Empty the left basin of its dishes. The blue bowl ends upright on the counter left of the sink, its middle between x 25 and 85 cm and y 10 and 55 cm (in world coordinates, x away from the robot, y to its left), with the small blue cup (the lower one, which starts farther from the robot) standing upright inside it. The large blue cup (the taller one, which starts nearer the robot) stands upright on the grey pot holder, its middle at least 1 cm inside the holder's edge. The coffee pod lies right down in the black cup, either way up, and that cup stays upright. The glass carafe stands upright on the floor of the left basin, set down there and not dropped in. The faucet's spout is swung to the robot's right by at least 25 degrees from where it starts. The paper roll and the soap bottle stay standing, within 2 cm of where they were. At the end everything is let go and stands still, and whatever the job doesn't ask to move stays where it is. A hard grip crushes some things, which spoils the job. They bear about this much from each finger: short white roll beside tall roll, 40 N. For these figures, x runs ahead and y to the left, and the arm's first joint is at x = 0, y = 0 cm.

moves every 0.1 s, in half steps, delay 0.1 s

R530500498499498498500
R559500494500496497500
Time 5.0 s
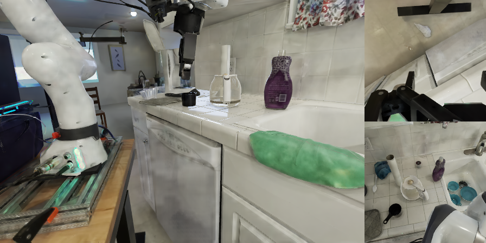C516 R503507378486599502493497600083e398410392

R614500488500490494500
R661500485501486492500
R695502484501484492500
R714506481502482493500
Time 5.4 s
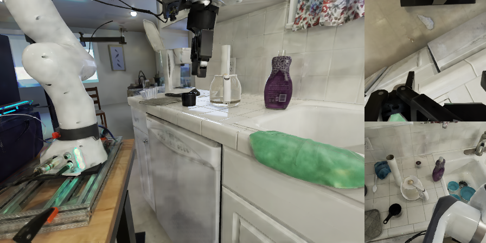C516 R516506377490600501489498599083e407409393

R723508479502482493500
R727508478501480492500
R721506478501480492500
R716504480501480492500
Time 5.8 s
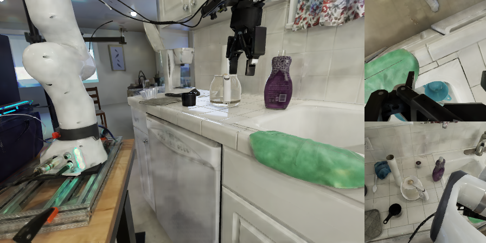C516 R545506374495600500482499598083e432411393

R688502482499484493500
R663500483500486494500
R620498486502488499500
R586494486503490500500
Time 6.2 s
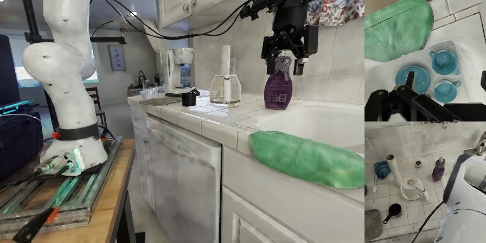C516 R571507372500600499475501597083e453419394

R552492490501492502500
R529492494501494502500
R513492497
R506492498
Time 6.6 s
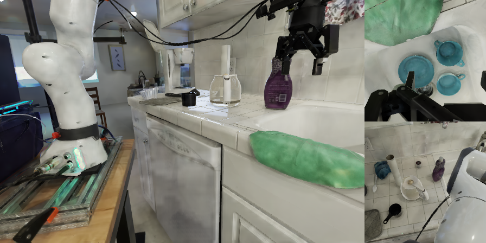C516 R579508371501600498473502596083e461423393

R503492497
R502494499
R502496499
hold
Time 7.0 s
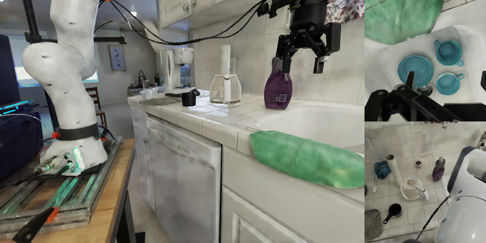C516 R579507371500600499472501596083e461424393

hold
hold
hold
hold
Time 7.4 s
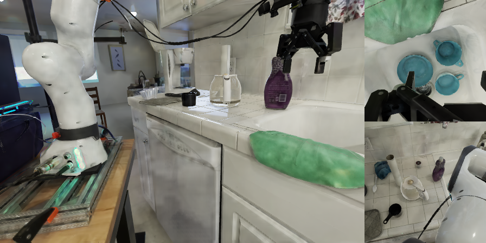C516 R579507371500600500471500596083e462424393

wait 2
R509522508501486502500
R520546517503474503500
R541590528505450503490
R559624541507432505490
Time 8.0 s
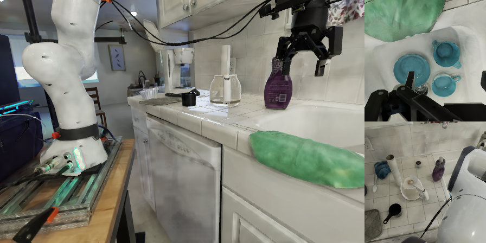C516 R580510372498600501463499593082e464426393

R576646545507418505484
R586656544508412503492
R592652542507408502485
R594644538508406501492
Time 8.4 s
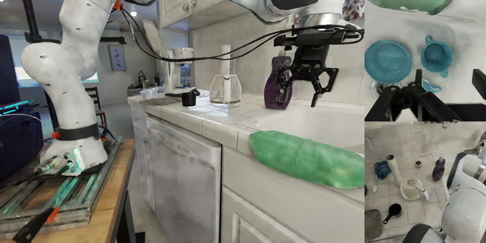C516 R586530380492600504429492570064e475437393

R587624530507412499485
R578608523506416500492
R557604514503432503485
R542606509501446502492
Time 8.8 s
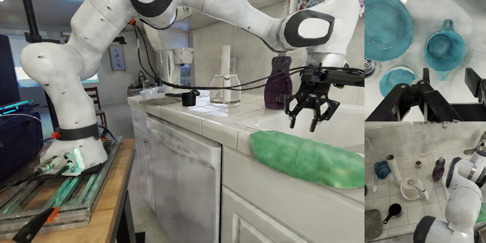C516 R596550386488599505406487532047e487455392

R528594502500466500490
R518580500499480498500
R517546496497490497500
R517518496498496494500
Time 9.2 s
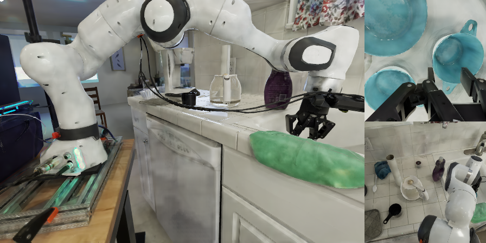C516 R598565387484599504402484514037e492468392

R520500496498498494500
R517494496498498494500
R516496497498498494500
R511500498
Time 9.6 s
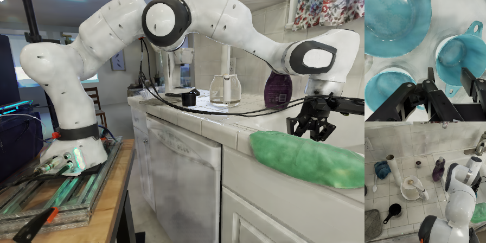C516 R599566387485599504402485513037e493470392

R509504498
R507504499
R504504499
hold
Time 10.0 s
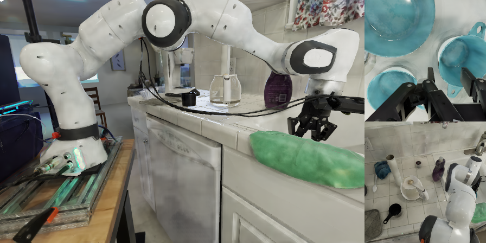C516 R600566387486599503402486512037e493470391

hold
hold
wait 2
R497524500
R497548500498502501500
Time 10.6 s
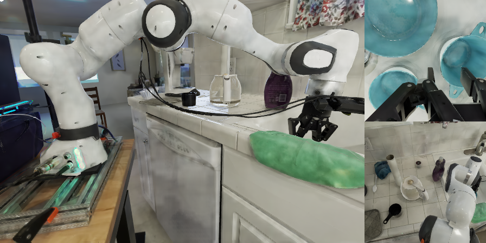C516 R600567387487599503402487512037e493471391

R496566498
R494574500
R497564500
R497550500
